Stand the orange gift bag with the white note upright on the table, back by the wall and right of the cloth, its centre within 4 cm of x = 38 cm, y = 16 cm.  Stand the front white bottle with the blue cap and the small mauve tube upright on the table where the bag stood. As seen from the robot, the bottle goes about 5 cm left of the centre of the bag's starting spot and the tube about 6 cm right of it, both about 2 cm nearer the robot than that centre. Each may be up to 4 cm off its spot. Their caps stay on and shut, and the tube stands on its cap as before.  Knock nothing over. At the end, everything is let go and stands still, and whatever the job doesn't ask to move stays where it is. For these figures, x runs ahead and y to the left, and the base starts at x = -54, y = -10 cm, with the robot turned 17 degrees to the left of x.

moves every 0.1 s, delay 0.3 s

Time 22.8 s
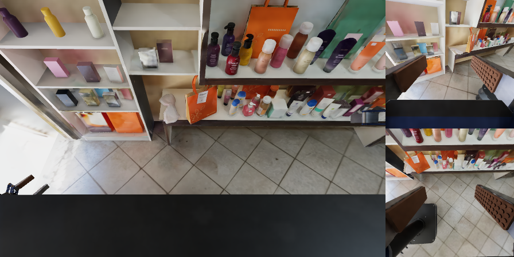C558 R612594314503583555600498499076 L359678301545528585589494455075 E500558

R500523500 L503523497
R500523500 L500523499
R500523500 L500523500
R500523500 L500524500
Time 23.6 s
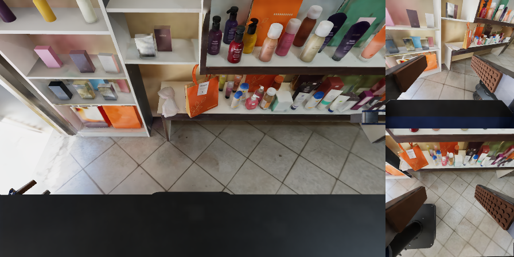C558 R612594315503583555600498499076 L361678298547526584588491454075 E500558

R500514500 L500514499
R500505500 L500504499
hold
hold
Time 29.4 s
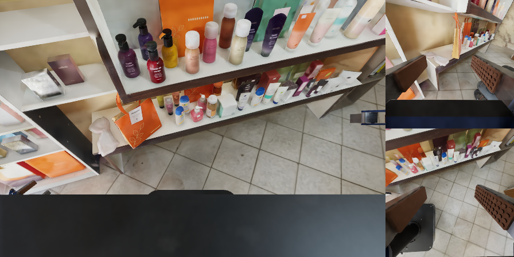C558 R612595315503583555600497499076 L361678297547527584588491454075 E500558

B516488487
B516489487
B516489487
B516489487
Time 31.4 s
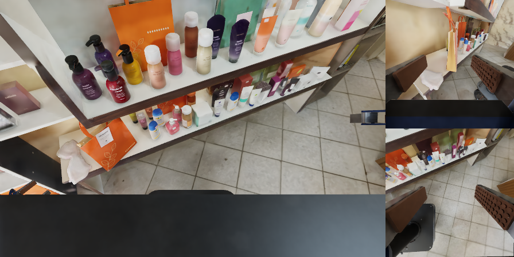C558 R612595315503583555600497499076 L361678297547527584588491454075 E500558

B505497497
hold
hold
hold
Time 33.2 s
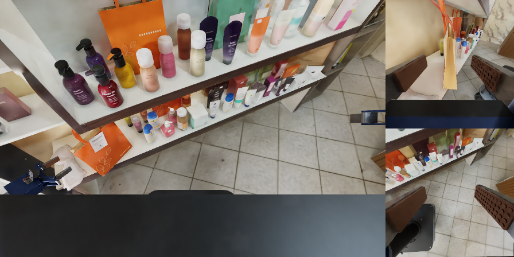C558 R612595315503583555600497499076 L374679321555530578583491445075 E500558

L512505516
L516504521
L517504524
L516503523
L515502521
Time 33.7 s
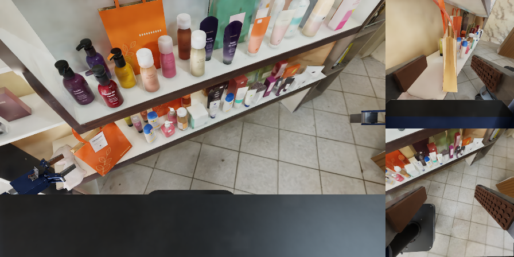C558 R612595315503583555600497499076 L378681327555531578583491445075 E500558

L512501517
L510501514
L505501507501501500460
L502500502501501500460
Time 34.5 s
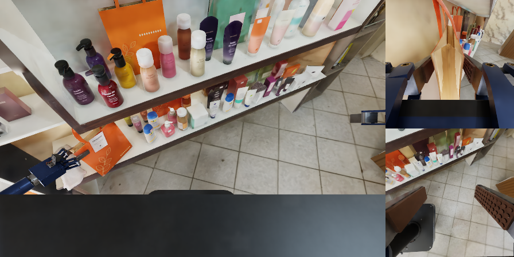C558 R612595315503583555600497499076 L385682338556530578583491444035 E500558

L500501500500500500466
L500495500
L500489500
L500493500
hold
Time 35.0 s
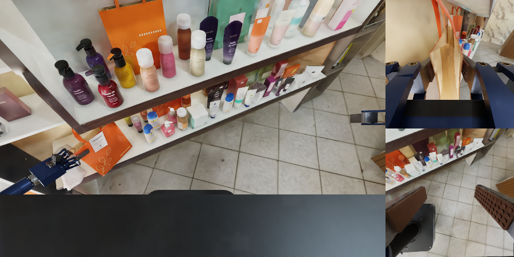C558 R612595315503583555600497499076 L386682337556530577582491444035 E500558

hold
hold
L492500508
L484500515500499500490
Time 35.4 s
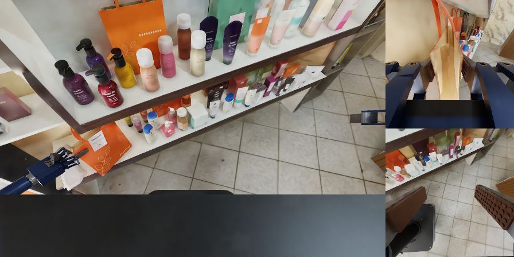C558 R612595315503583555600497499076 L386680337556530577582491444035 E500558

L477500523
L471500528500498500490
L468500531
L468500532
L467500532501499500490
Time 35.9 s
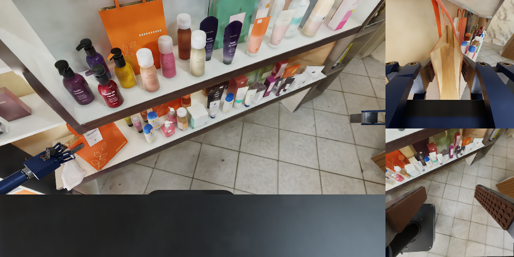C558 R612595315503583555600497499076 L376680347554530578584491446035 E500558

L468500531501498500490
L474502526
L480503521
L490506511
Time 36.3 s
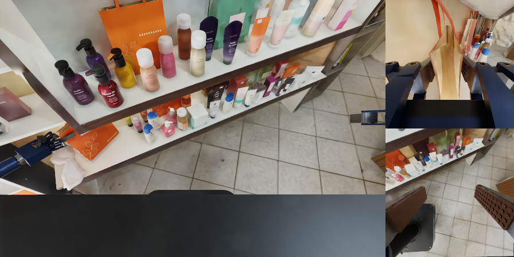C558 R612595315503583555600497499076 L361680361552530580585491448035 E500558

L498509503
L500506501499499500540
L500502500499499500540
L500500500500500500536
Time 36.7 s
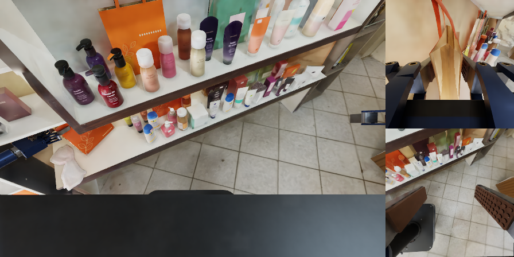C558 R612595315503583555600497499076 L355682366552530580585491448035 E500558

L500501500500500500517
hold
hold
hold
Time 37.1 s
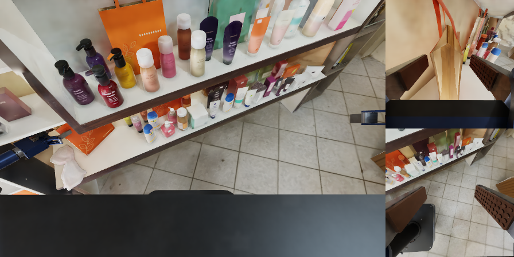C558 R612595315503583555600497499076 L356682366552530580585491448074 E500558

L494499491
L489498482
L485499474
L484499469
L495500471499498501500
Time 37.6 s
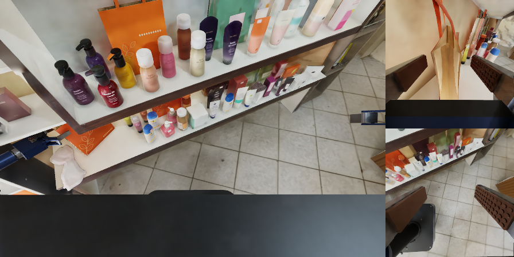C558 R612595315503583555600497499076 L354682363552530580585490448074 E500558

L508502474498496501500
L515501475498495501500
L519502475497495501500
L525503477496494501500
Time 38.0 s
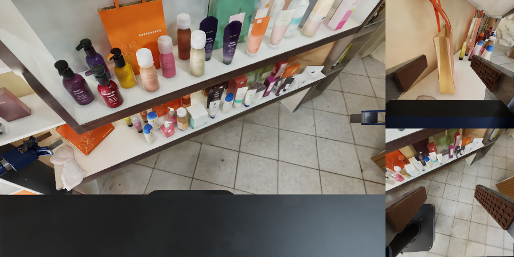C558 R612595315503583555600497499076 L352682350549531581587491451074 E500558

L531504479497494502500
L540505488497493501500
L546507497496492501500
L549508506496493501500
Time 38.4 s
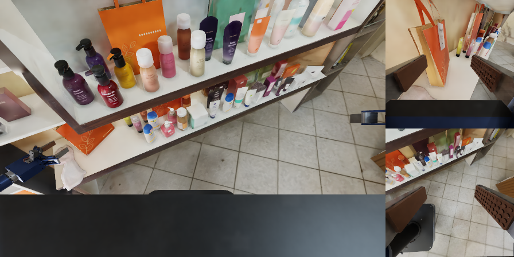C558 R612595315503583555600497499076 L363683340541536584591492459074 E500558

L550508512496493501500
L551508514497493501500
L551509513497493500500
L552509513497493500500
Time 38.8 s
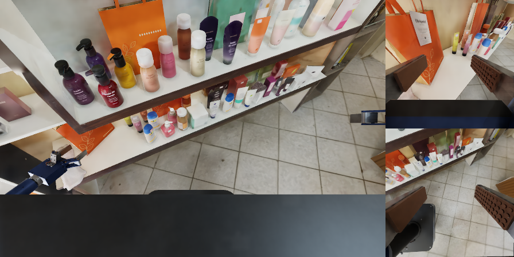C558 R612595315503583555600497499076 L383687342530543585595493470074 E500558

L551508513497494501500
L551509513497494501500
L553509513497493500500
L553509513496493501500
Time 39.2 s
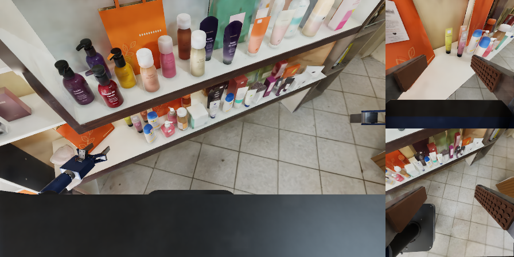C558 R612595315503583555600497499076 L404691347520547586598495481074 E500558

L553509513496493501500
L550512514497494501500
L547515515498495501500
L541516514498495500500
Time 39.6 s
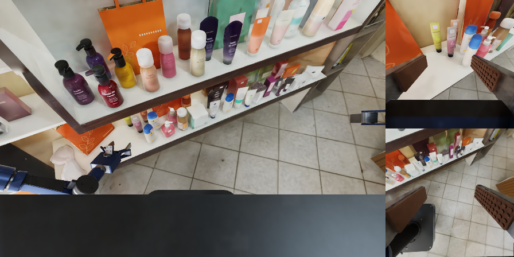C558 R612595315503583555600497499076 L425695353509553585600496492074 E500558

L535518513498495501500
L525513510498497501500
L518508507499498500500
L508504504
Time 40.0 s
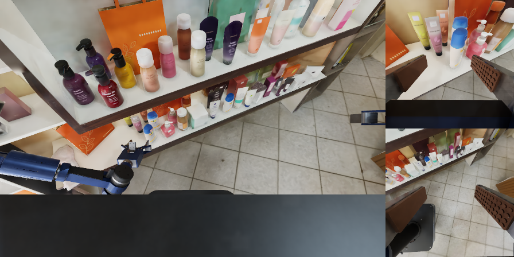C558 R612595315503583555600497499076 L441703359500556583600499501074 E500558

L504501500
hold
hold
hold
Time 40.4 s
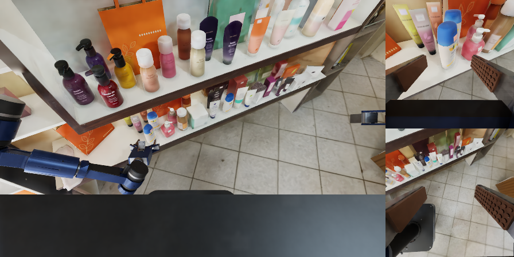C558 R612595315503583555600497499076 L446705360499556583600499502074 E500558

L498507509
L497513518
L497514523
L498515525
L499512525
L500509523
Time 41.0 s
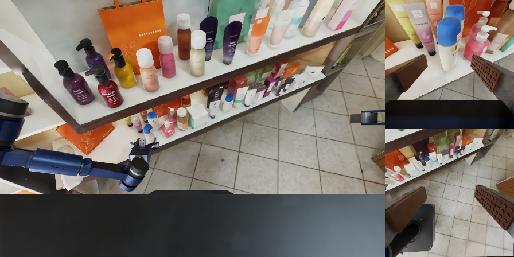C558 R612595315503583555600497499076 L445710367499556583600499502074 E500558

L500507520
L500506516
L500503508499500500495
L500500502499500500495
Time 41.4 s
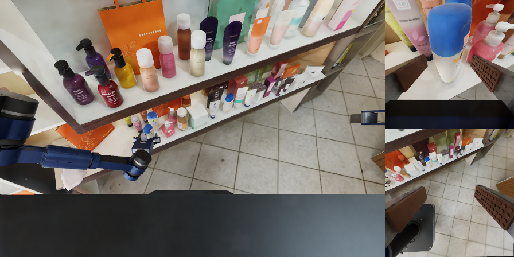C558 R612595315503583555600497499076 L445714377499556583600499502074 E500558

L501500501500500500489
L500500500500500500489
L500500500500500500489
L501500500500500500489
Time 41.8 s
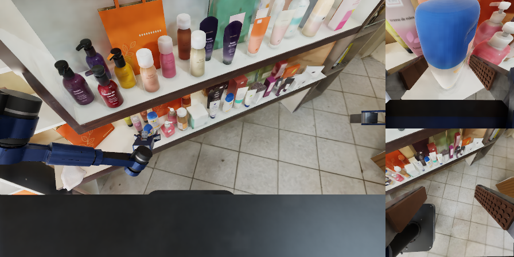C558 R612595315503583555600497499076 L444715379499557582600499503067 E500558

L500500500500500500489
L500500500500500500489
L500500500500500500489
L500501500500500500489
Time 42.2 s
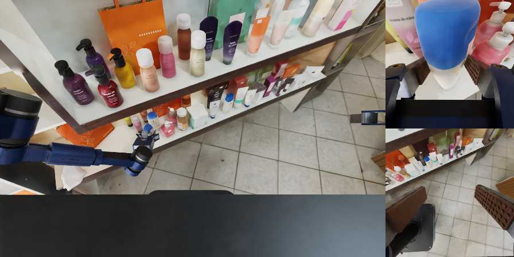C558 R612595315503583555600497499076 L445715379499557582600499502049 E500558

L500500500500500500489
L500500500500500500489
L500501500500500500495
L500500500500500500495
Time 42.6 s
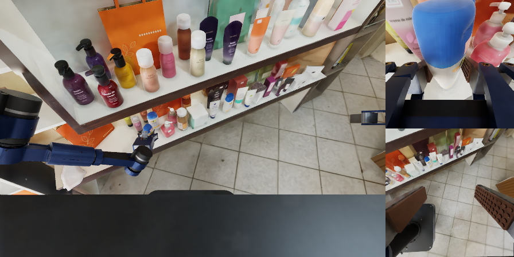C558 R612595315503583555600497499076 L445715379499557582600499502039 E500558

L499495500500500500495
L499490500500500500505
L500491500
L500493501
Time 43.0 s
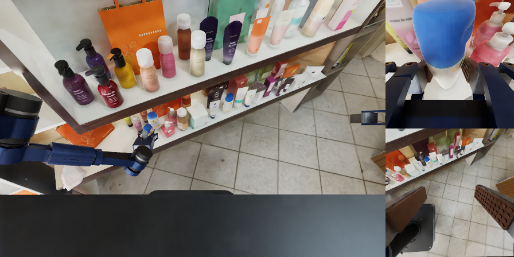C558 R612595315503583555600497499076 L445715379499557582600499503039 E500558

L500496501
hold
hold
hold
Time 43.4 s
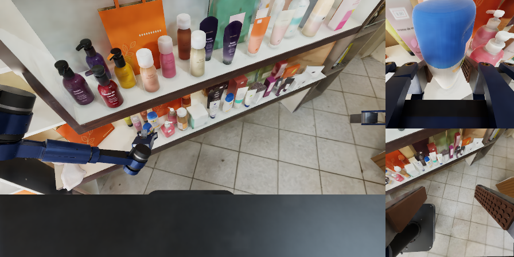C558 R612595315503583555600497499076 L445711379499557582600499502039 E500558

L491500495501499500500
L481500489501498500500
L470501484500496500500
L462500481500495500500
L457501479500495500500
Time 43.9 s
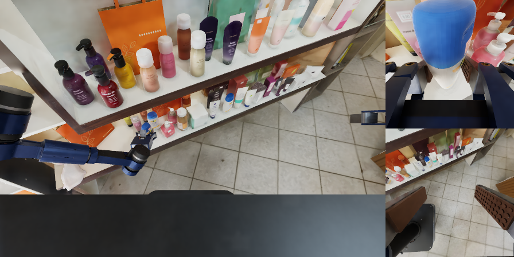C558 R612595315503583555600497499076 L441711377498556583600499504039 E500558

L456501478499494500500
L456501478499494500500
L456501479500495500500
L455501478500495501500
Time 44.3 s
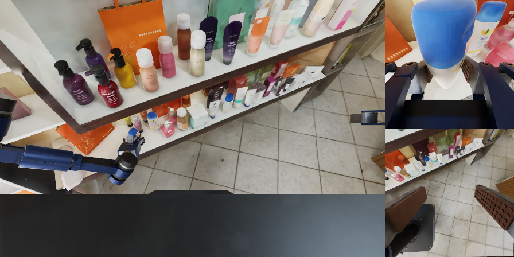C558 R612595315503583555600497499076 L424711368491557582599498512039 E500558

L455501477500495501500
L456501477500495500500
L455501478500494500500
L457501479500495500500
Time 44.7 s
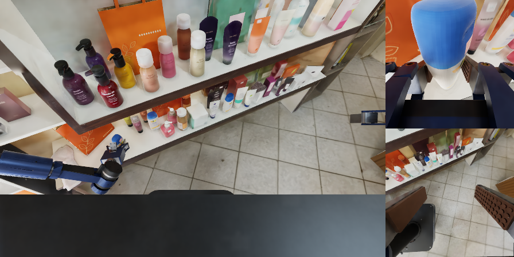C558 R612595315503583555600497499076 L405711359484556581598499520039 E500558

L460500479500495500500
L470504484499496501500
L481509490
L490510496
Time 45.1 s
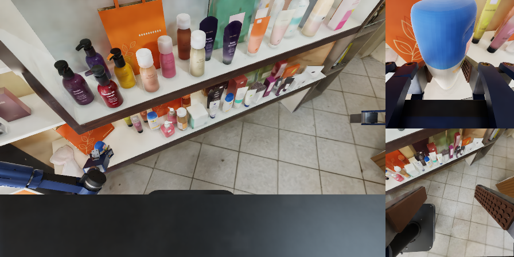C558 R612595315503583555600497499076 L386711350478556580596498528039 E500558

L497511499
L501506500500499500537
L501502499500499500537
L500501499500500499526
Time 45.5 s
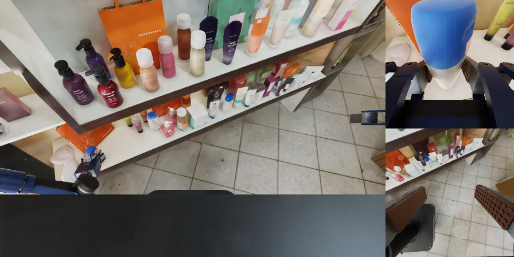C558 R612595315503583555600497499076 L381715347476557579596499529039 E500558

L500500500500500500508
hold
hold
hold
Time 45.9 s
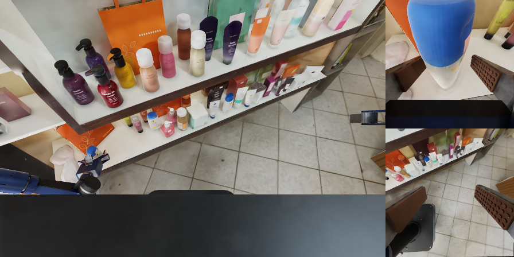C558 R612595315503583555600497499076 L381715347476557579595499530075 E500558

hold
L503496491
L506492482
L510489474
L513486469
L527489484500501499500
L540493502500503499500
